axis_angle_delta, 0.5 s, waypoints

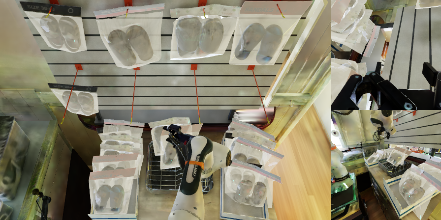R 610 14 460, 53 76 -37, 32 22 92, 68. Camera -16 2 1504, 59 2 -80, 3 -100 0

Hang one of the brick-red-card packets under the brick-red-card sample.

position: 5.0 -20.4 -4.5; rotation: -0.78 0.51 -0.36 32.3; gripper: 6.8
